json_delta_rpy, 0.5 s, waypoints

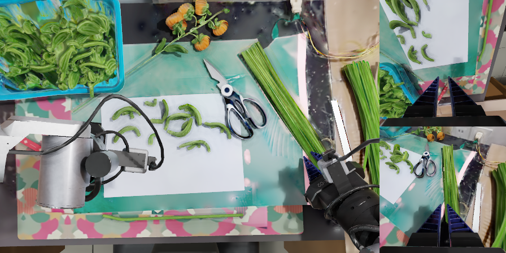R 239 -282 22, 60 38 -71, 53 -85 0, 17. L 243 157 78, 1 0 -100, -99 10 -1, 26. Camera 252 -32 1020, 5 0 -100, 0 -100 0

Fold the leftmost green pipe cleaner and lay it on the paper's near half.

{"right": {"position": {"x": 1.5, "y": 0.3, "z": -2.6}, "rotation": {"roll": 0.1, "pitch": -0.1, "yaw": -0.1}, "grip": 0.15}, "left": {"position": {"x": -0.1, "y": 0.0, "z": 0.0}, "rotation": {"roll": 0.0, "pitch": 0.0, "yaw": 0.1}, "grip": 0.26}}
